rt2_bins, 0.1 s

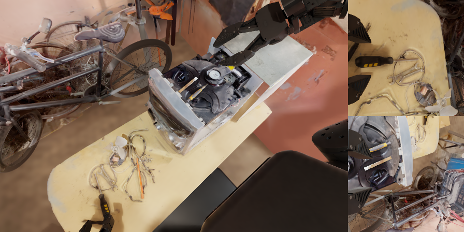R 388 -296 425, 47 54 -70, 88 -37 30, 53. L 277 324 92, 54 -11 -83, -22 -98 -1, 59. Camera 172 54 816, 33 -26 -91, -62 -78 0

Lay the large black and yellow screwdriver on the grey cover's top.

0 128 128 128 128 128 128 131 129 128 129 128 128 128 114
